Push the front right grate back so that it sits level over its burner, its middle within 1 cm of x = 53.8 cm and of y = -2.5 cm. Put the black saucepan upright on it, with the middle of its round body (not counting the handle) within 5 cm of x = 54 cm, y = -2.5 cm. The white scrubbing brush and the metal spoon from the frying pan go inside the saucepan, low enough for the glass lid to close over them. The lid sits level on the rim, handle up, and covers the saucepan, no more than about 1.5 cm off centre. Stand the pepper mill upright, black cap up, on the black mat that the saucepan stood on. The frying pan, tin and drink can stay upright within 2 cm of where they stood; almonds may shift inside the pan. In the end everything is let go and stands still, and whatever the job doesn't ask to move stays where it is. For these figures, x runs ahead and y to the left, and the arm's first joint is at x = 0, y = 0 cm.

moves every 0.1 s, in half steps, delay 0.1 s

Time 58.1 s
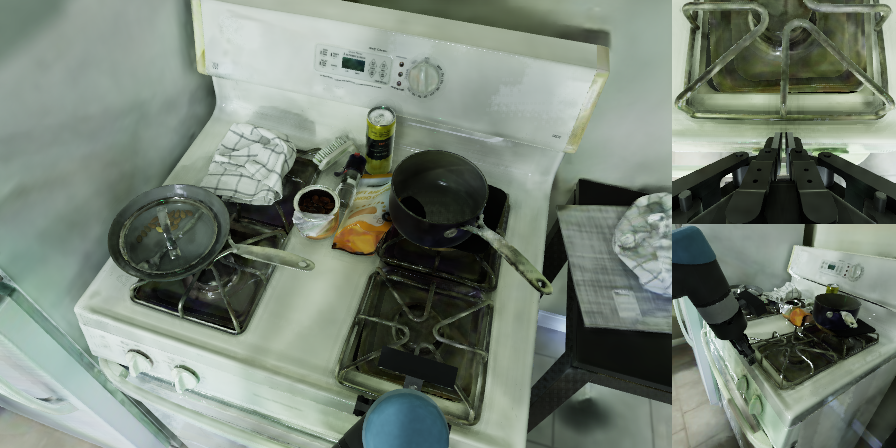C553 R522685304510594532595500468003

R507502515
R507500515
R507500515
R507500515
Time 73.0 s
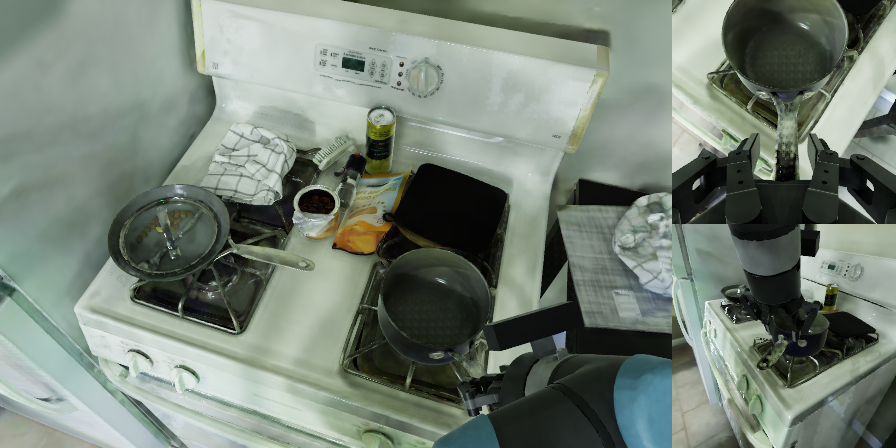C553 R546653306487591540596501528044

R502496501
R502496501
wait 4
R500498504
R495496519497498501500
R485494539492496503500
R471492564487496506500
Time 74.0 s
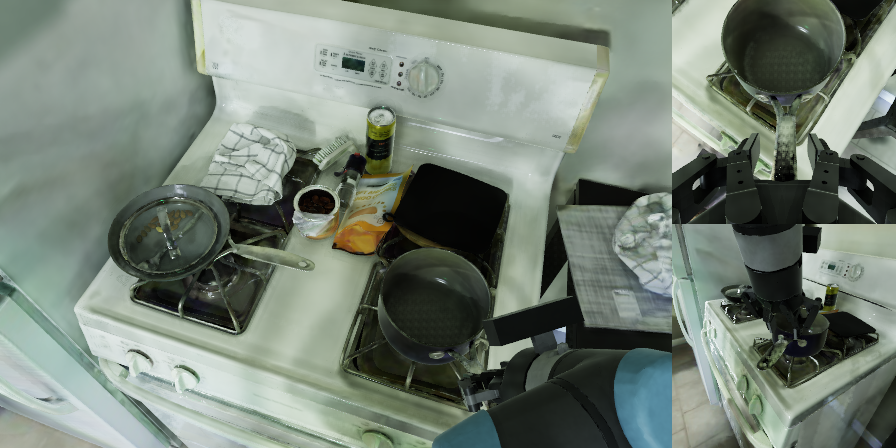C553 R545652309487591539596501529044

R459490585484496509500
R443490605482494508500
R426492622478494507500
R404496635475494503500
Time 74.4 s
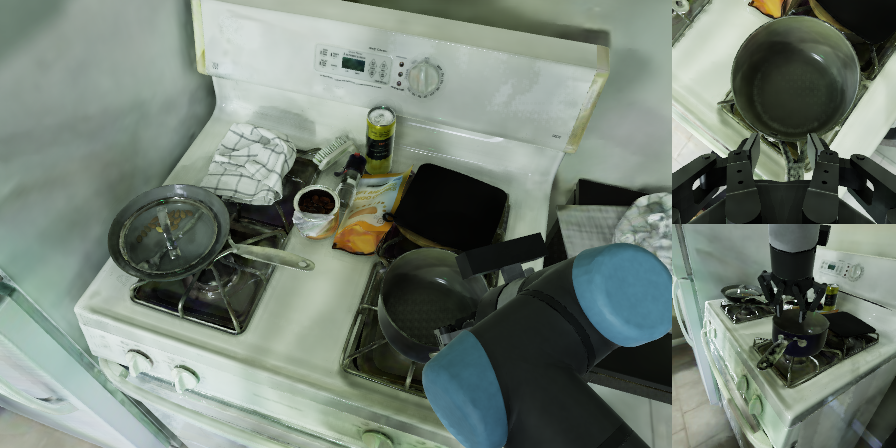C553 R538650323482594531595508531044

R378500646474494501500
R353504650475492499500
R328510649476494495500
R305516642478494491500
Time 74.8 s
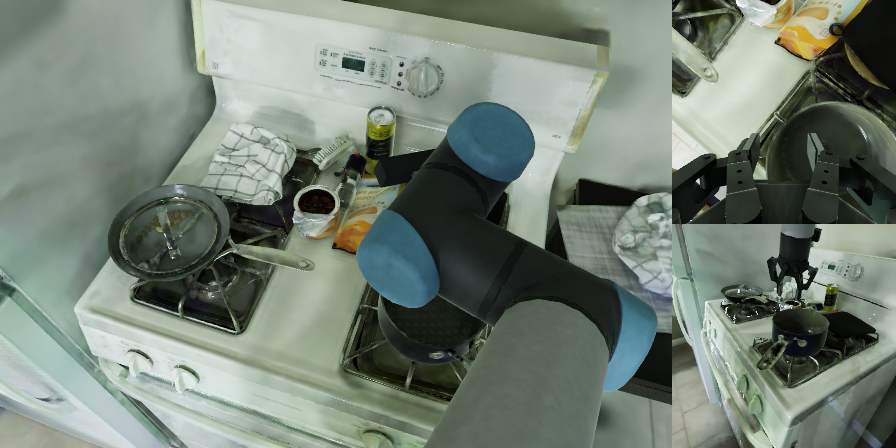C553 R516649349482597516593512534044

R285522628481496488500
R269528611483494487500
R263532588486496486500
R265534567489496485500
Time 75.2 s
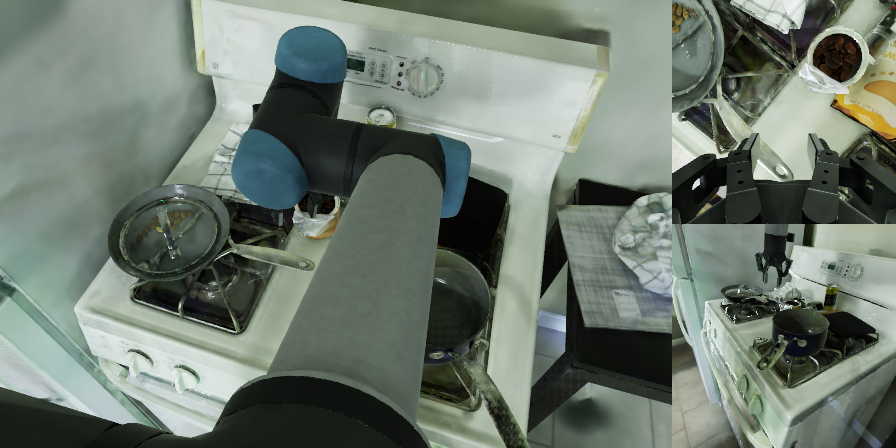C553 R478651372488599504593510535044

R278534544493496485500
R300532527496496488500
R331530511498496489500
R371526502497498492500
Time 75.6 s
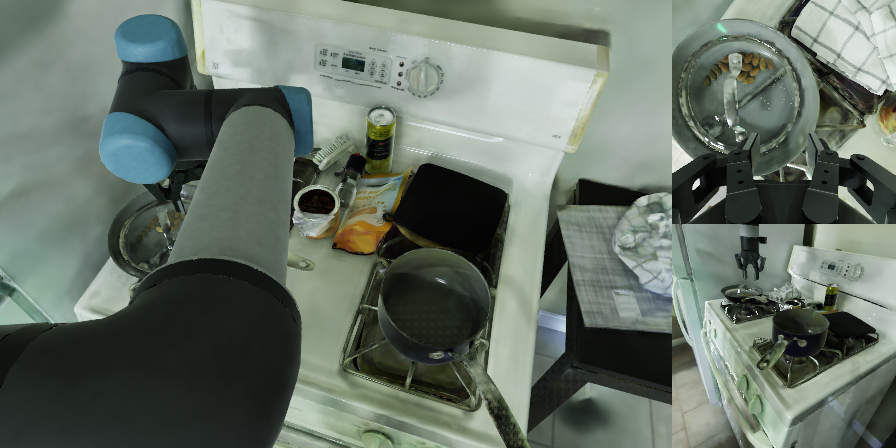C553 R436656380497600501593502538044

R419520499498500493500
R464514499
R490510498
R498508499
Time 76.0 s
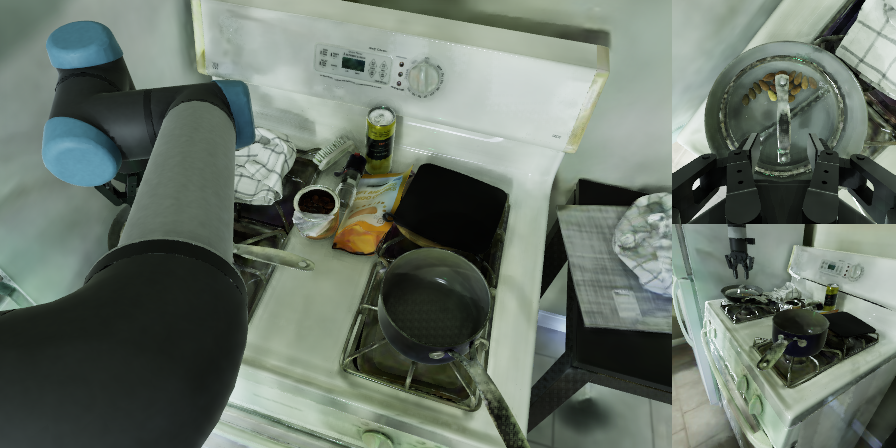C553 R426658380500600501593500538044

R498508499
R498506499
hold
hold
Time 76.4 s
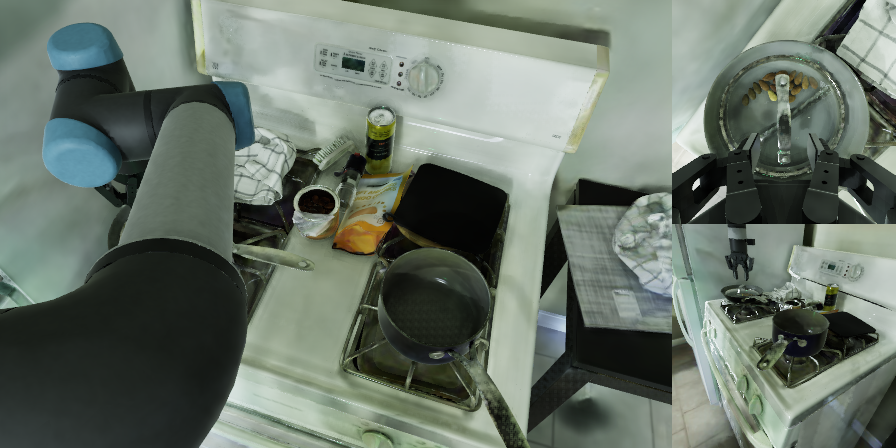C553 R426658380500600500593500538044

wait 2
R499512502500498500500
R500524504
R500532504
R499534502
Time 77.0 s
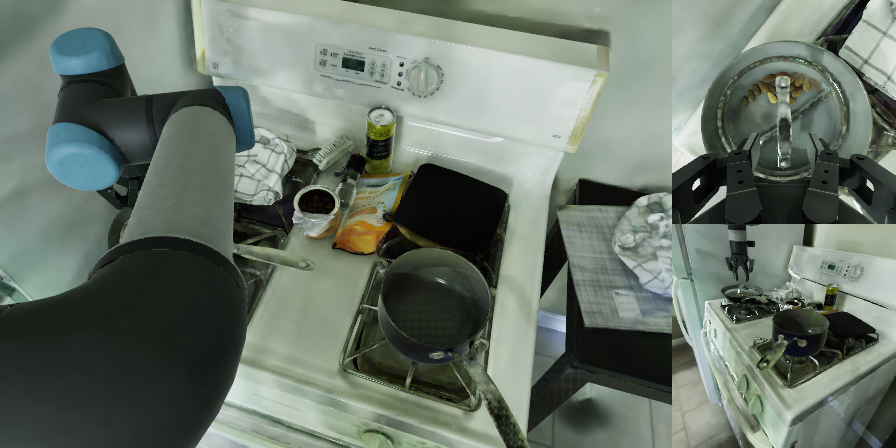C553 R426661381500600500592500538044

R500534500
R501536498
R501524498
R501512496
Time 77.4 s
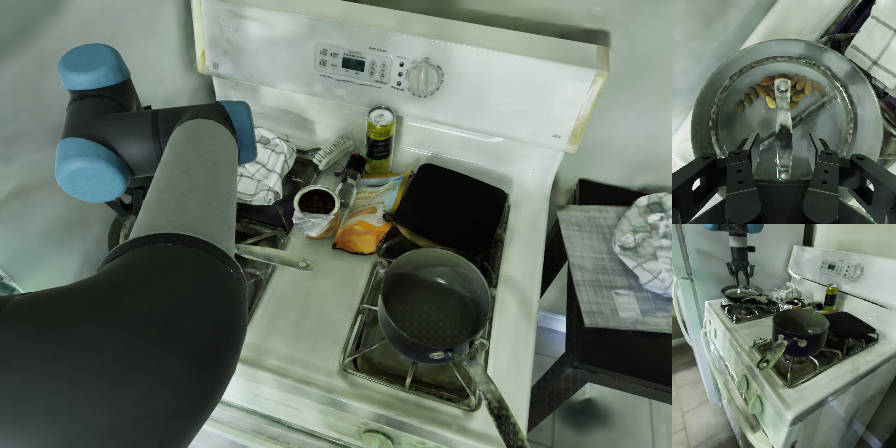C553 R426667381500600500592500538044

hold
hold
hold
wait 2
R502498501500498500460
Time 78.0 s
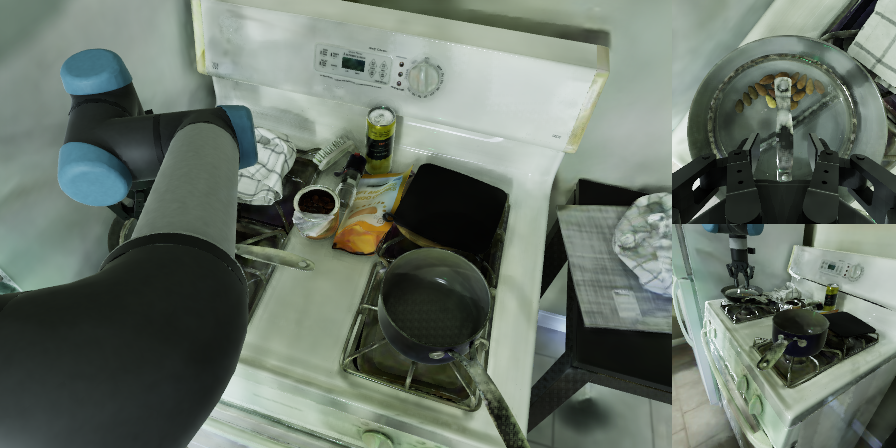C553 R426667381500600500592500538044

R502498501500498500460
R502498501500498500460
R500498500500500500472
R500486500500500500486
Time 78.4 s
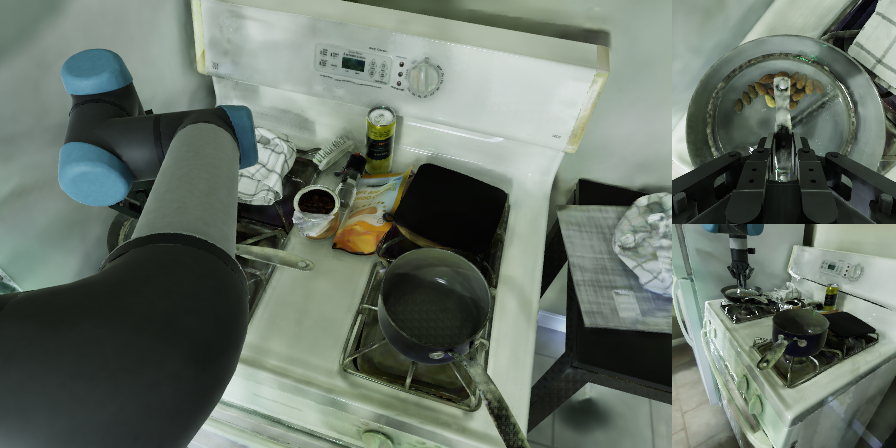C553 R426668380500600500592500539014

R500474500500500500485
R499476502500500500485
R499472502
R499468504
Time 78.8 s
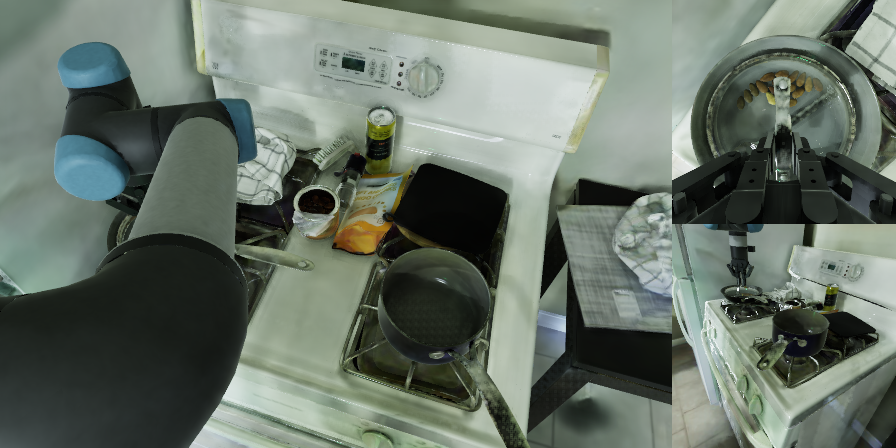C553 R426665380500600499592500539015

R499470502
R499468504
R499466502
R499468504
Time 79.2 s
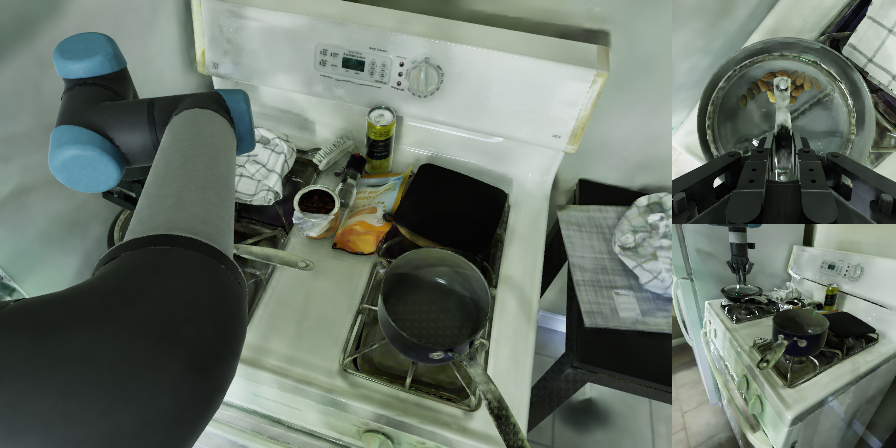C553 R426661380501600499592500539015

R499468504
R499464504
R499468502
R499478502
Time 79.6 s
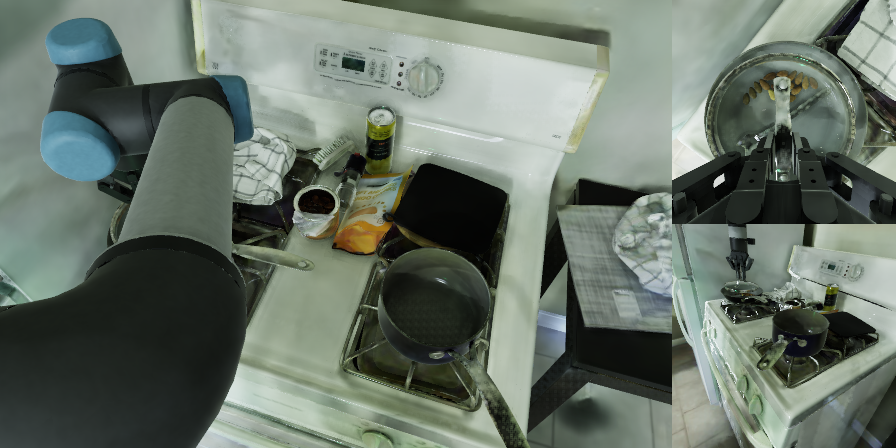C553 R426657380501600499592500539015

R499488504
R499490504
R499490502
R499492502
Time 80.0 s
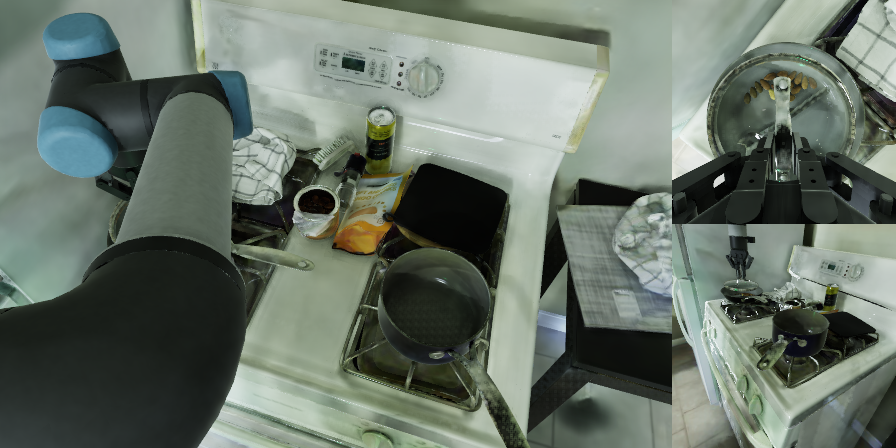C553 R426656380500600499592500539015

R499494502
hold
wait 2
R525498514500508500490
R596500547500530500490
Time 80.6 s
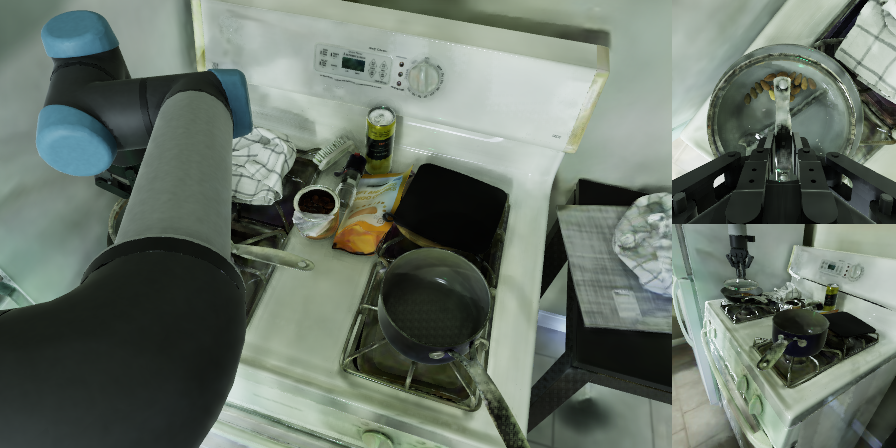C553 R426655381500600500592500538015

R698502588500560500490
R801510610500588500490
R724510574499564502490
R764514560499574502490
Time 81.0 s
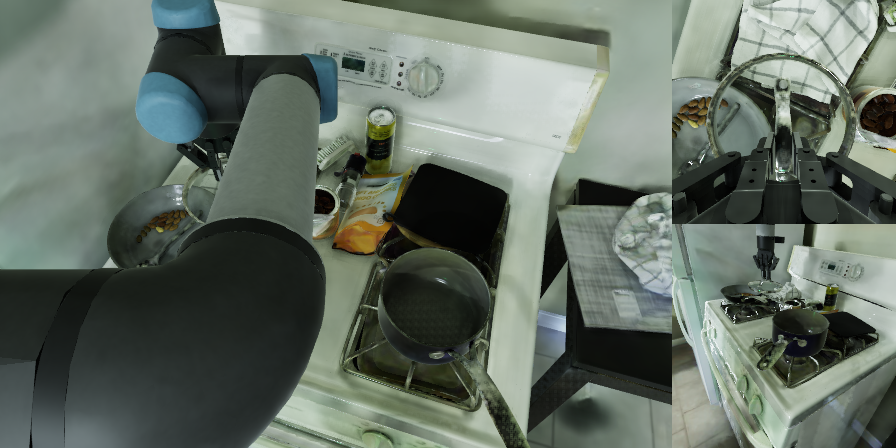C553 R468654397500600501600500496015

R812516539497586501490
R783516533498576499490
R774518499498572499490
R768518476499570502490
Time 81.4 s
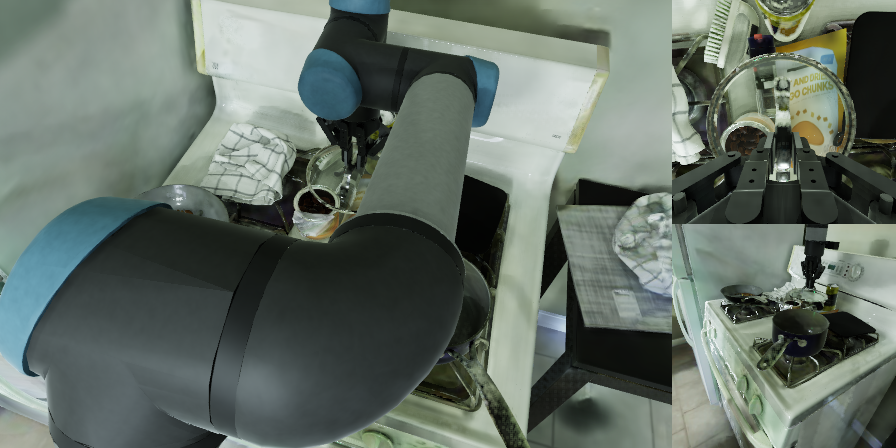C553 R509655402500600500591500459015

R740516478499564502490
R681516468497548501490
R612514476497530501490
R598514477497526501490
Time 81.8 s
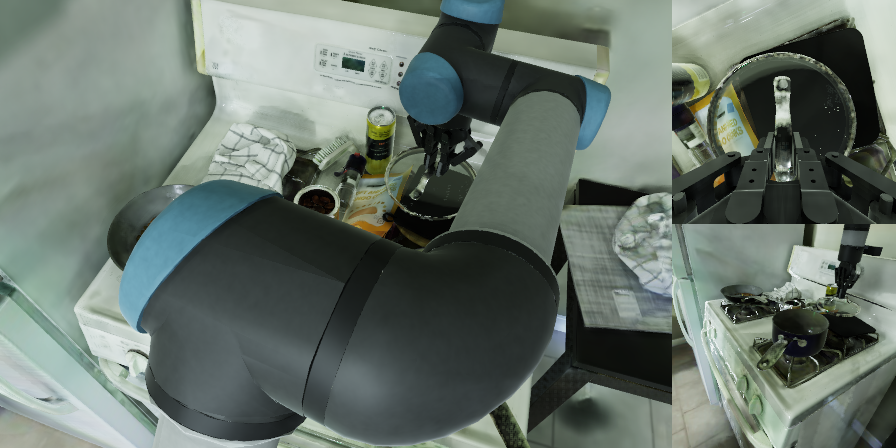C553 R551656397500600500568500427015

R526512493499508502490
R501512498
R501512498
R501512498
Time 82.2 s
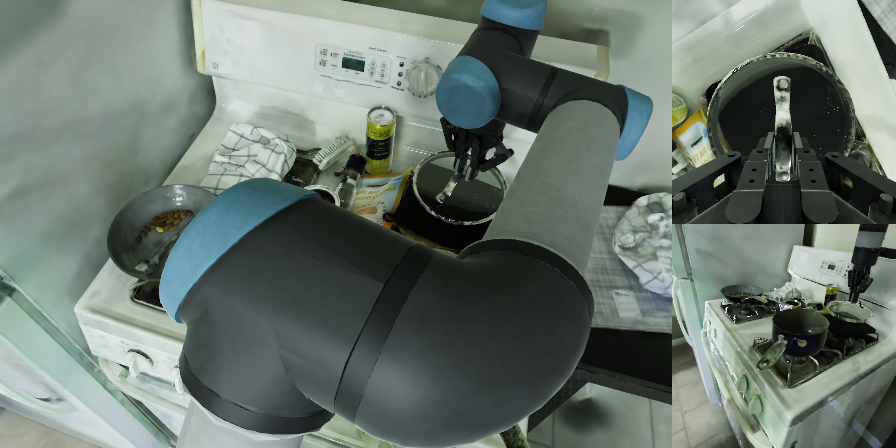C553 R555656397500600501566501425015

R501512498
R499510497
R501506498
R500504500
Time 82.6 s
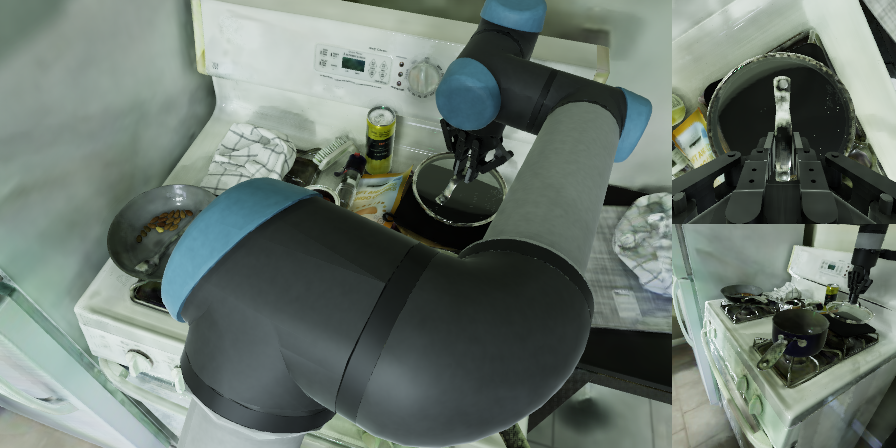C553 R555657396500600500566500425015

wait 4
R500512500
R500524500
R500524500
R500524500
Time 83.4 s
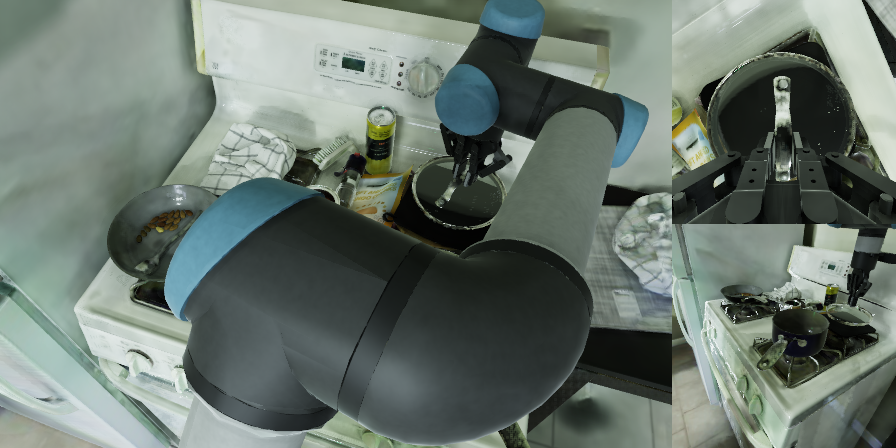C553 R555660396500600500566500425015

R498526499
R498524499
R498524499
R498524499
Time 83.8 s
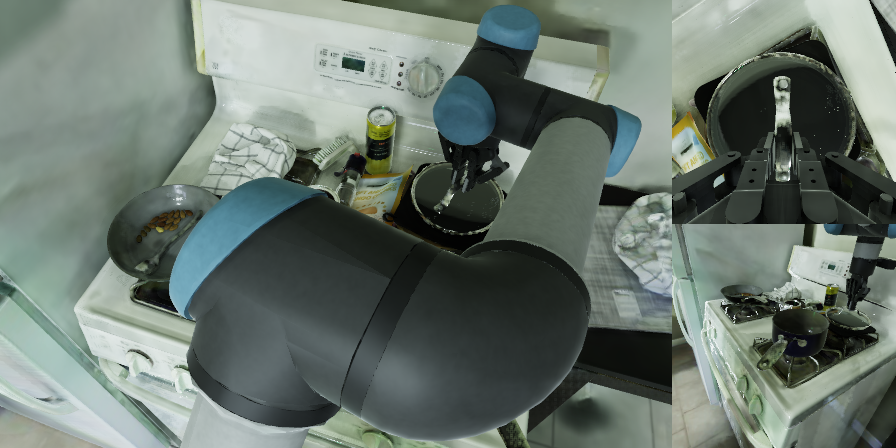C553 R555663396500600500566501425015

R499526497
R498516499
R498508499
R500504500
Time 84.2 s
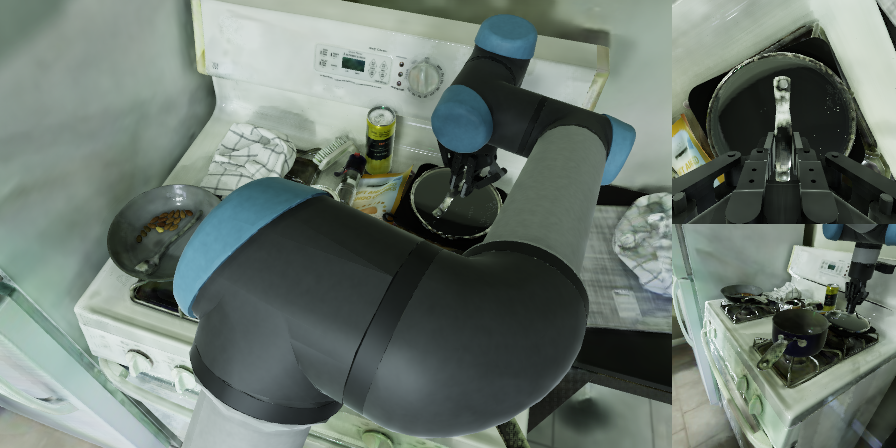C553 R555666396500600500566501425015

hold
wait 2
R500502500500498500514
R500500500500498500513
R498488499500500500513
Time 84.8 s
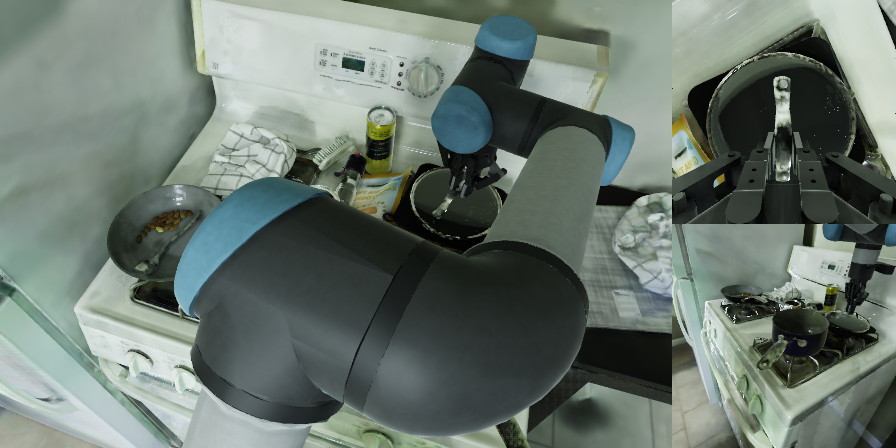C553 R555667396500600500566500425021

R498476499498500499507
R500476500
R502470501
R500468500
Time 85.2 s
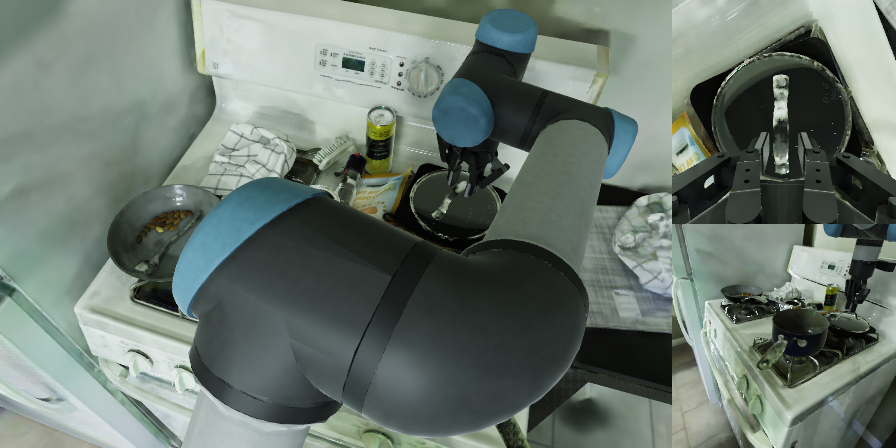C553 R555665396500600499566500425028

R500470500
R499466502
R501462503
R501464503
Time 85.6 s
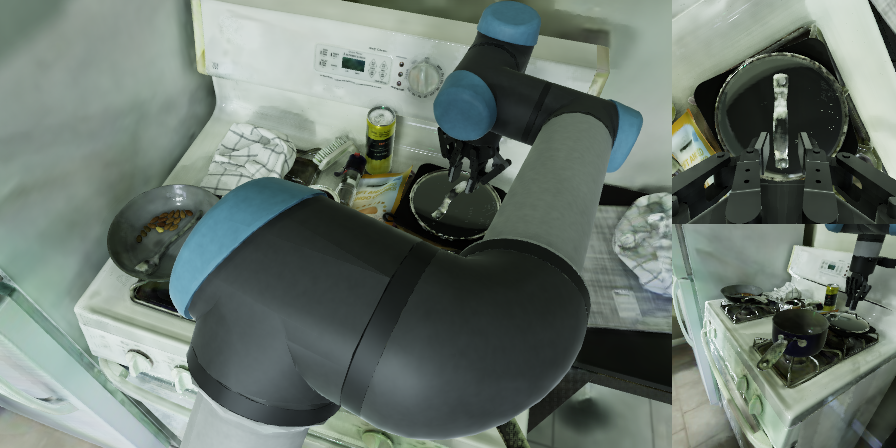C553 R555661396499600499566500425028

R500476500
R500484500
R500486500
R500488500
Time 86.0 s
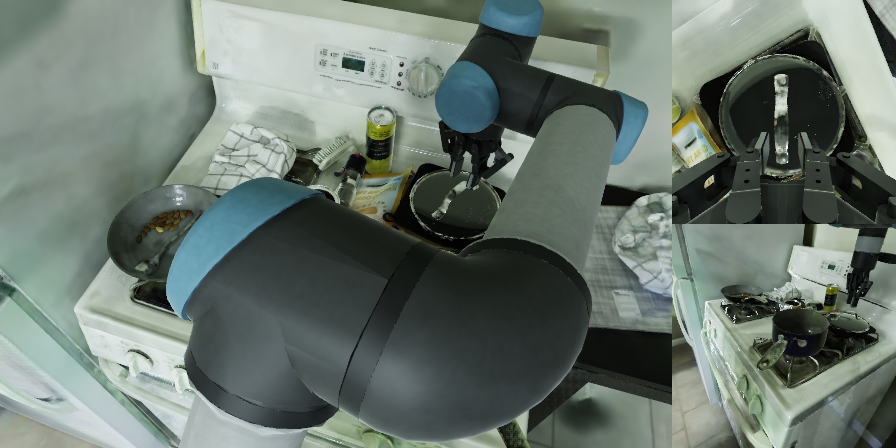C553 R555659396499600499566500425028

R500488500
R500492500
R500496500
hold
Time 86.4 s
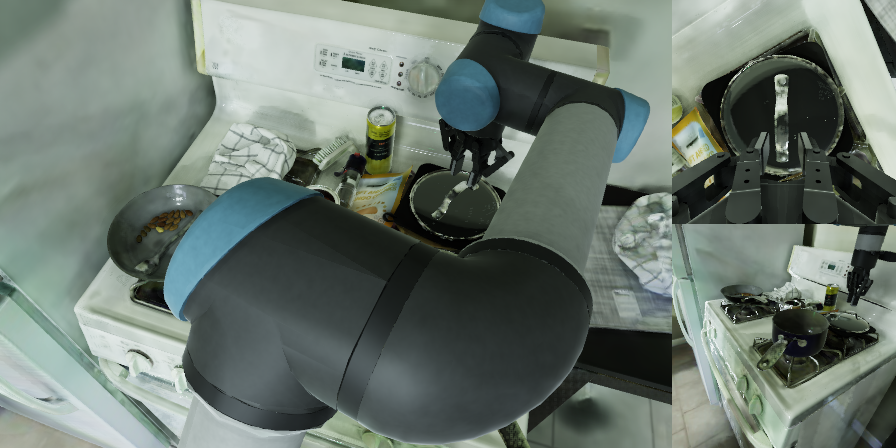C553 R555658396500600499566500425028

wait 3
R469502508
R386508523502494501500
R271518535502486501500
R164526529500478500500
R255520514500484500500
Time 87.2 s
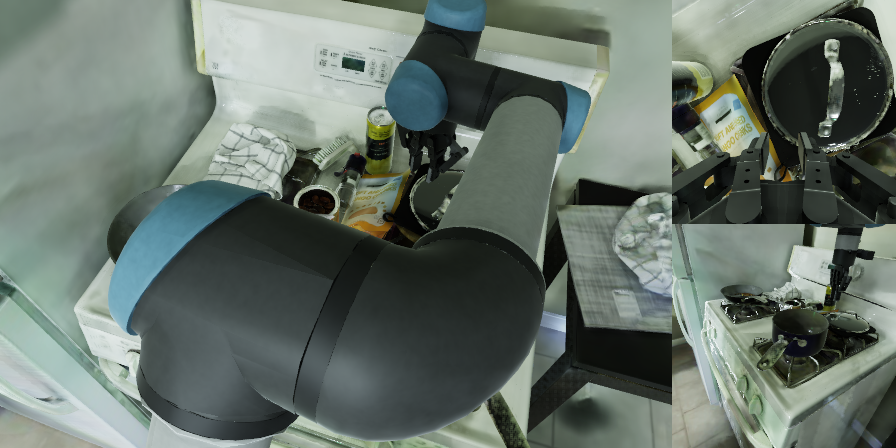C553 R529659400500600500570500429028

R225524487500482500500
R188530454500480500500
R218526455500482500500
R242524430500482500500
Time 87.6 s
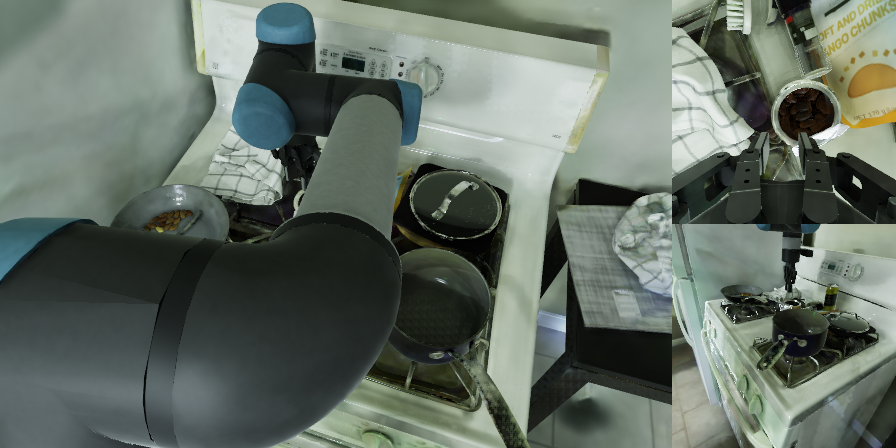C553 R468665396500600500580500440028

R259524408500482500500
R285522414498484499500
R347516425500490500500
R408512448500494500500
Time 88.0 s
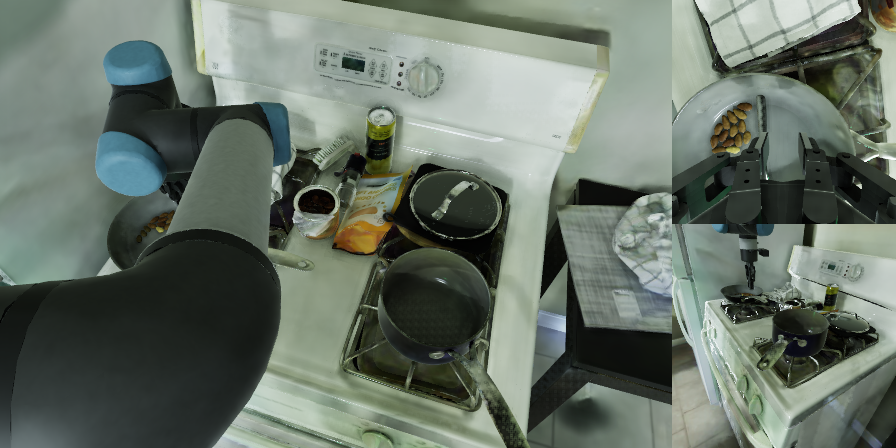C553 R437667384500600500584500446028

R421512455
R479504488
hold
hold
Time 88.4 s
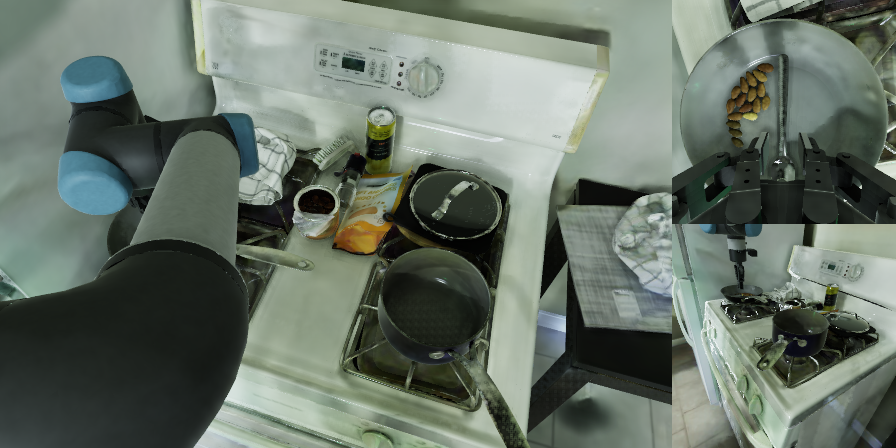C553 R426668378500600500586500448028

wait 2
R498514499
R498524499
R499534497
R499538497
R499540497
R499542497
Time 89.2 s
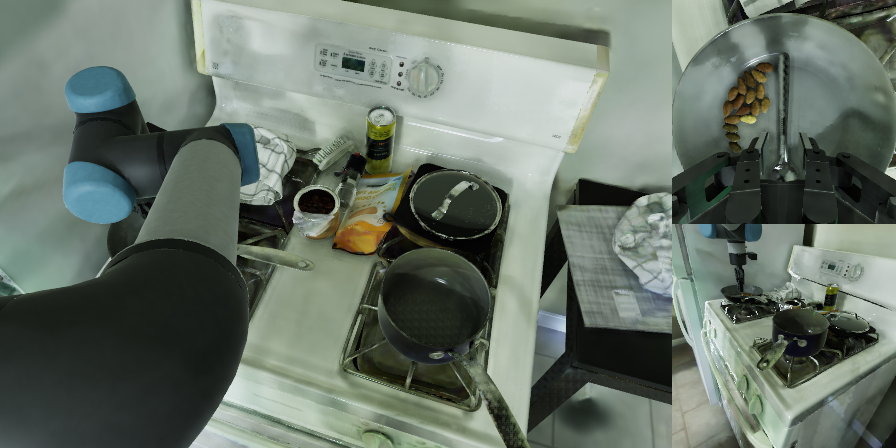C553 R426672378500600501586500448028

R499542497
R500542496
R501530498
R501520496
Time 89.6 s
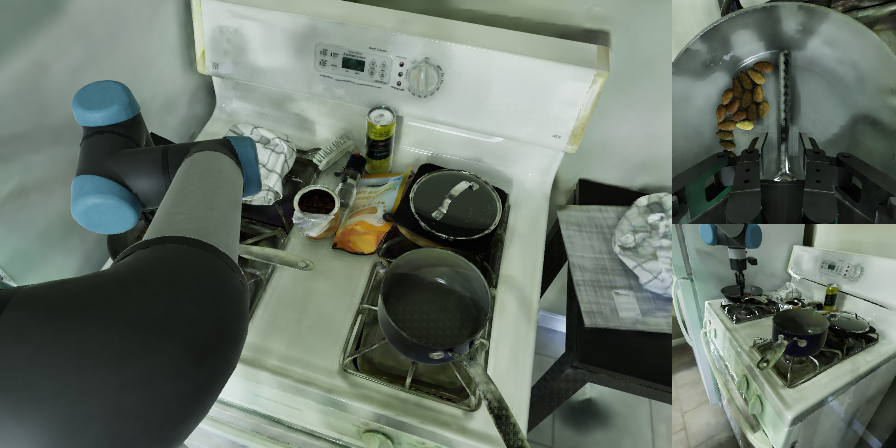C553 R426678378500600501586500448028

R501512498
R501512498
R501510498
R501510498
R501506498
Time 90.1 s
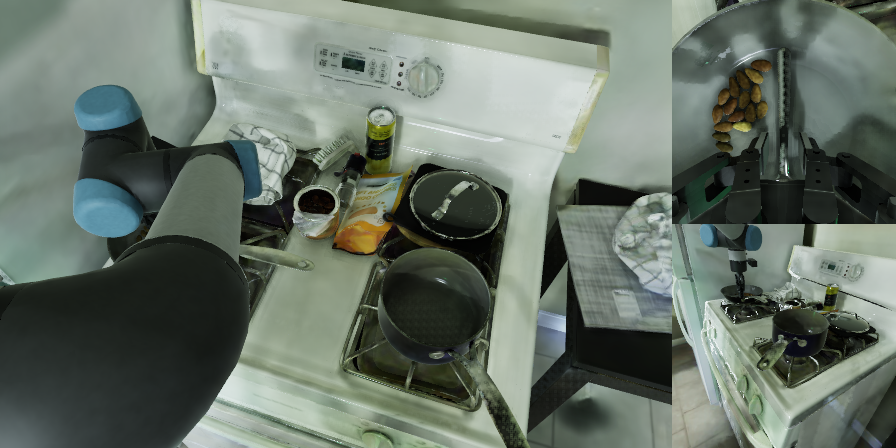C553 R426679378500600500586500448028

R501504498
R501502498500502500472
R500502500500502500472
R500502500500502500472
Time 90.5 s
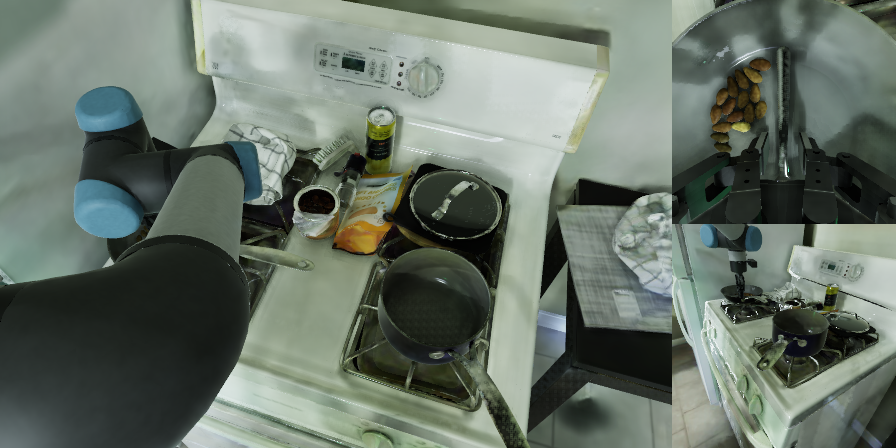C553 R426680378500600500585500448012

R500500500500500500488
R500488500500500500492
R500476500500500500492
R500476500500500500492
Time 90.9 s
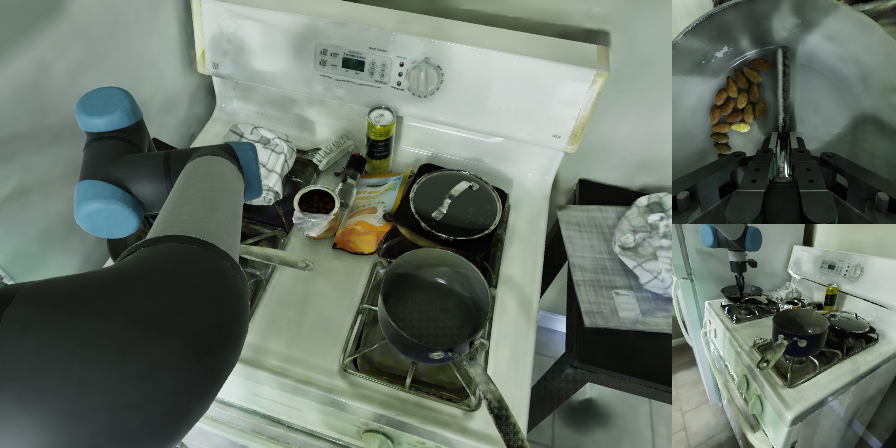C553 R426679377500600500585500448008

R499470502
R499466502
R499466504
R500466504
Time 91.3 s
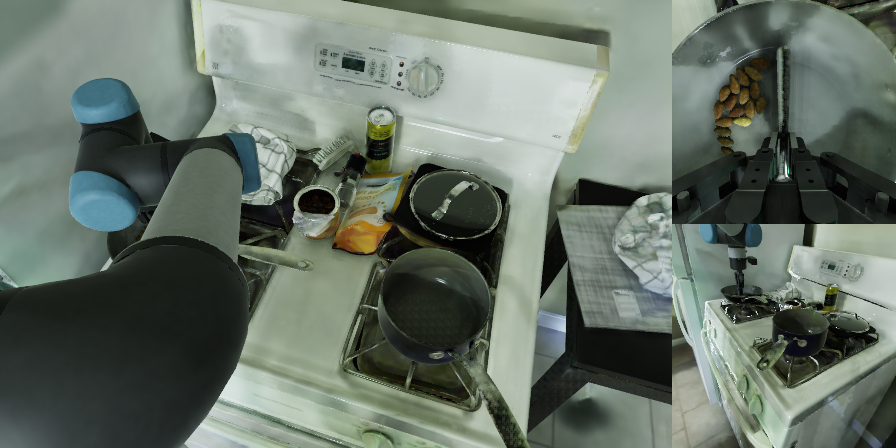C553 R426676377500600499585499448008

R500462504
R499464504
R499464504
R499462504
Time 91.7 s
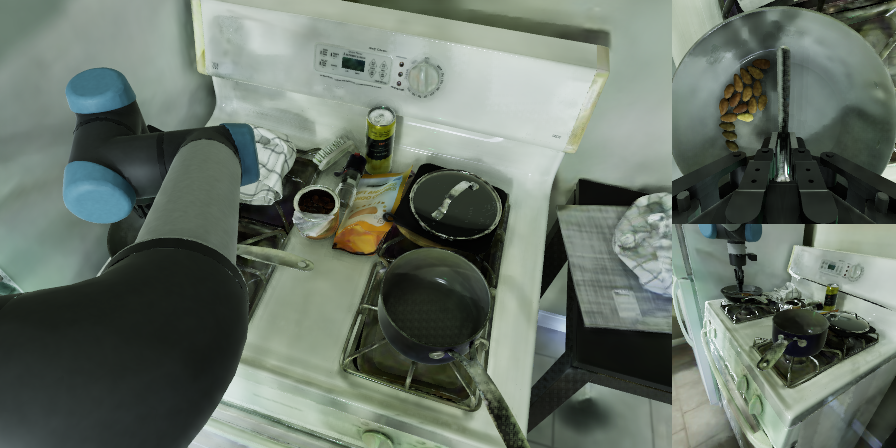C553 R426672377500600499585499448008

R500464504
R500462504
R499460504
R499464504
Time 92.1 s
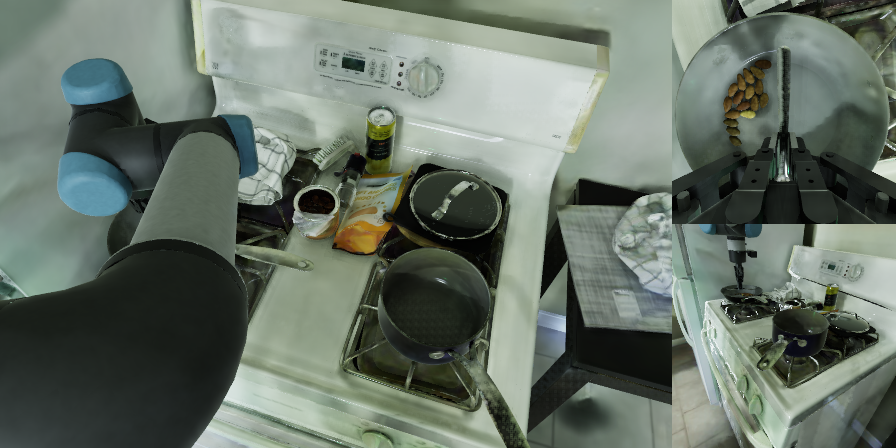C553 R426668377500600499585499448008

R499464504
R500460504
R500462504
R499464504
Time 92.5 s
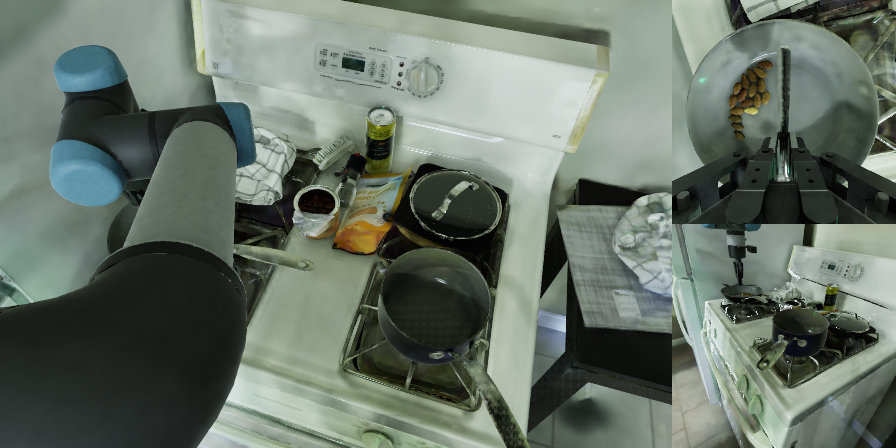C553 R426664377500600499585499448008

R499462504
R499464504
R500474504
R499484502
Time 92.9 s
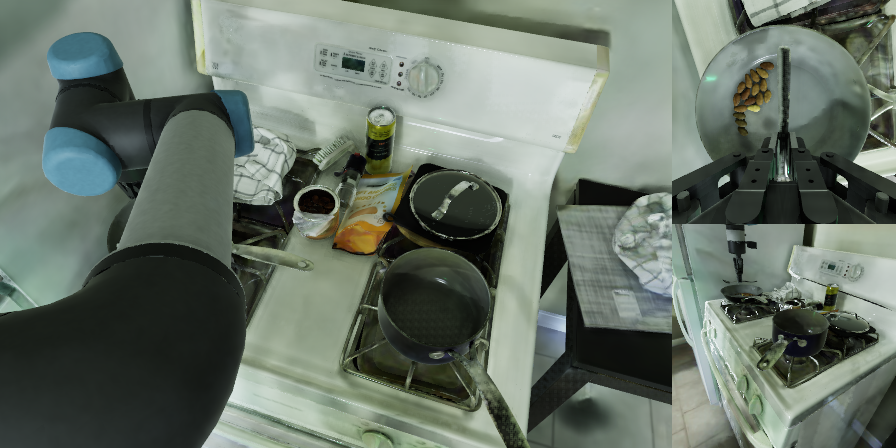C553 R426660377500600499585499448008

R499486502
R499490502
R499496502
hold
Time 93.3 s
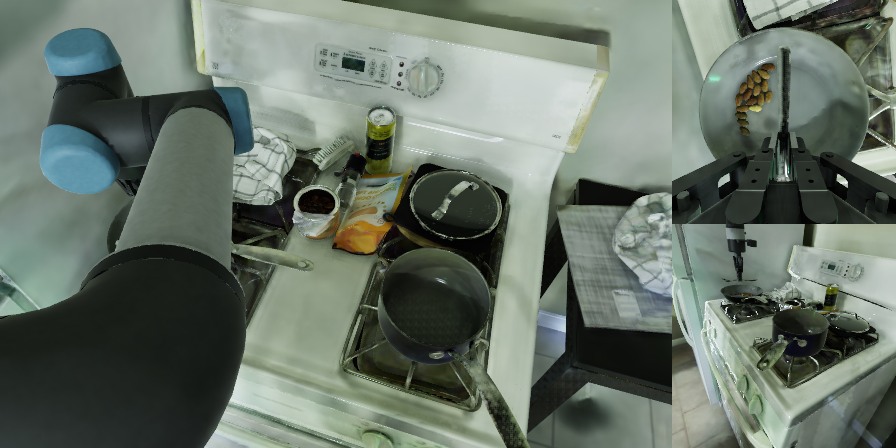C553 R426659378500600500585500448008

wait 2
R508498501
R535496505503498503492
R574492509506496507492
R614490509510492508492
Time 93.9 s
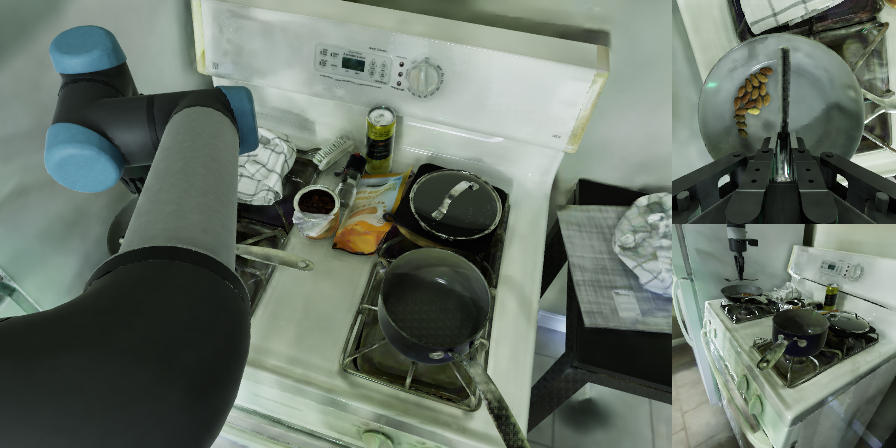C553 R429658378499600501586501448008

R647486507514490509492
R673484500520486510492
R695482488523486507492
R706482471526484504492
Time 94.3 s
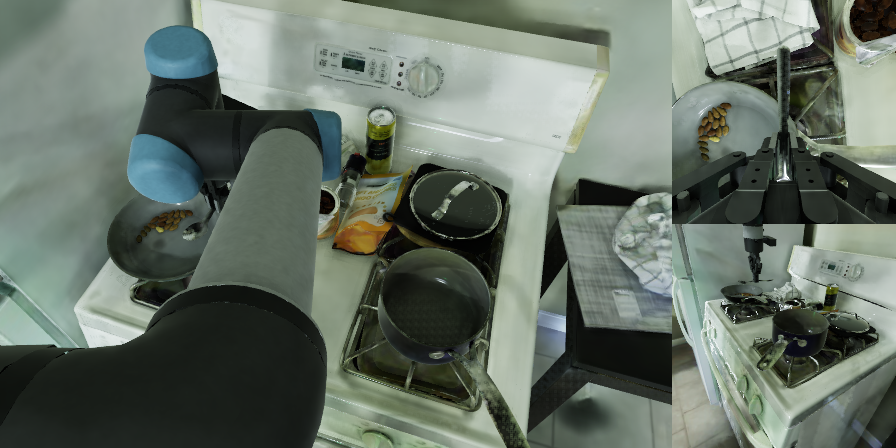C553 R455655379493599511589511455008

R709482455529484498492
R708482438532482495492
R700484424533482491492
R685486412531482486492
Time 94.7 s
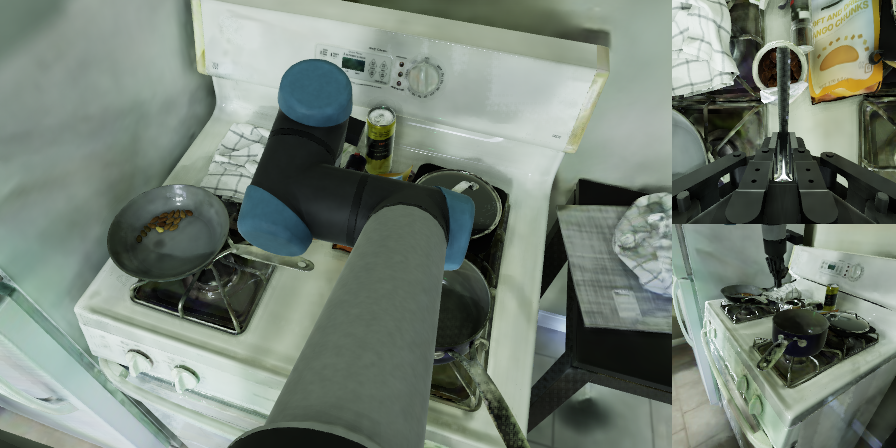C553 R497651370492595531593518469008

R665488404529484481492
R642490402526486478492
R622494403524488477492
R598496411519490477492
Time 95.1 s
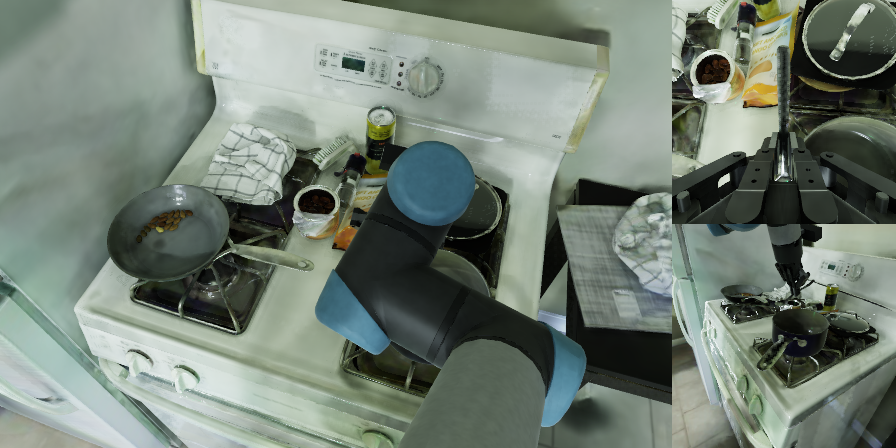C553 R522648355499590544597511479008

R576498424514492480492
R552500443510494485492
R531502465505496491492
R513504483
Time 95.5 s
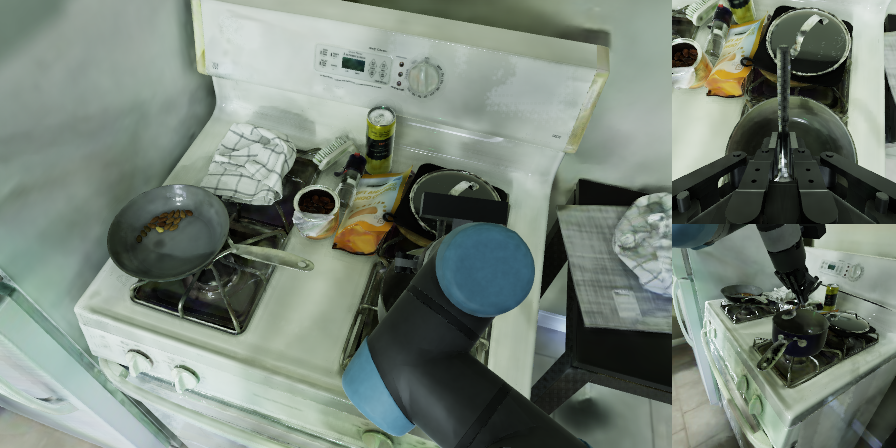C553 R535647342507585553599501484008

R502504494
R499506497
R499506497
R501504498
R501504498
R501504498
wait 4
R499514502
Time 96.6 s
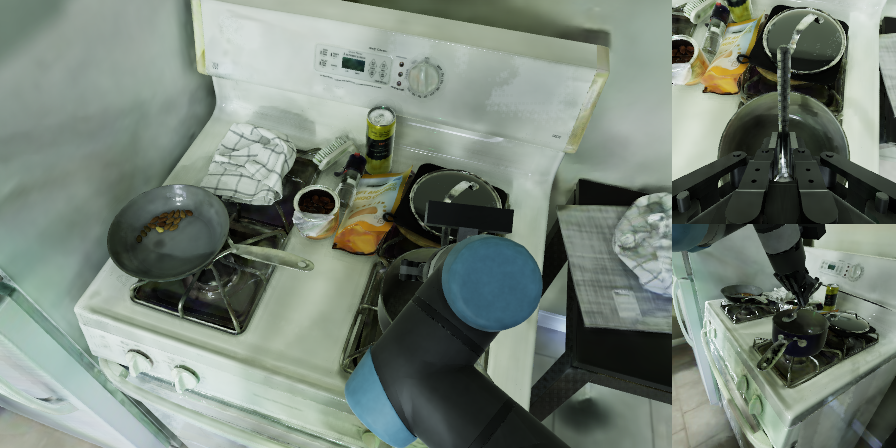C553 R536648341508584553599500485008

R500524504
R500534504
R501534503
R498534499
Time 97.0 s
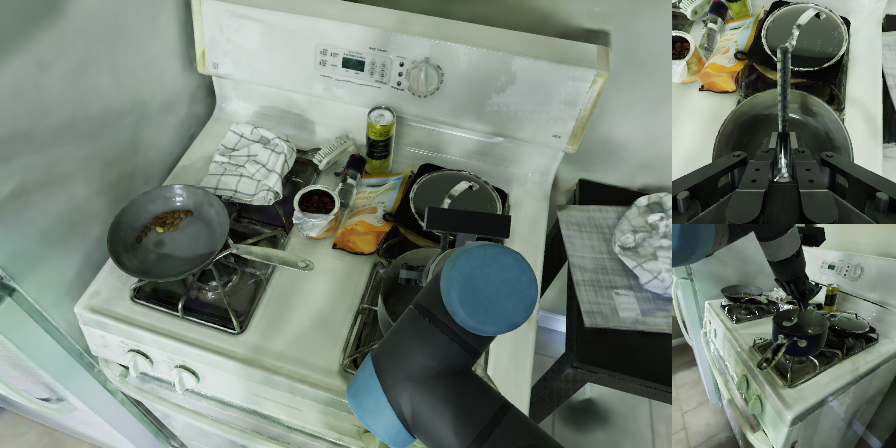C553 R536652341508584553599500485008

R498534499
R498534499
R499536502
R499534502
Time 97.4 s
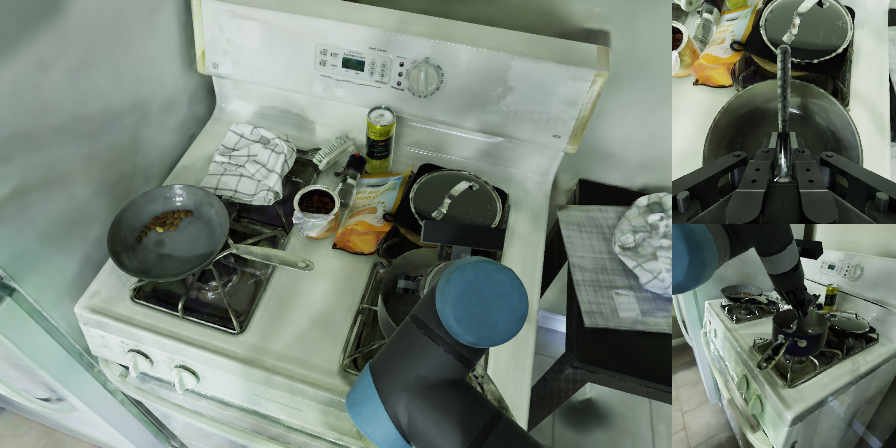C553 R536658341508584553599500485008

R500534500
R498534499
R498534499
R499534502
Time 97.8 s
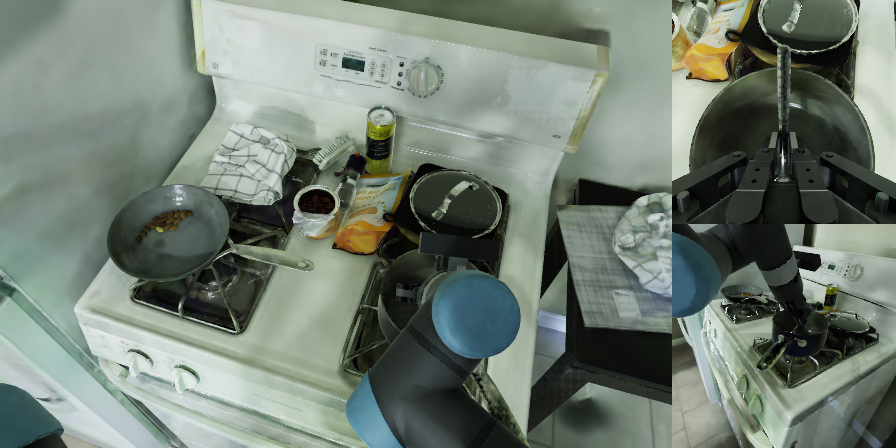C553 R536663341508584553599500485008

R500534500
R498534499
R498532499
R499526497
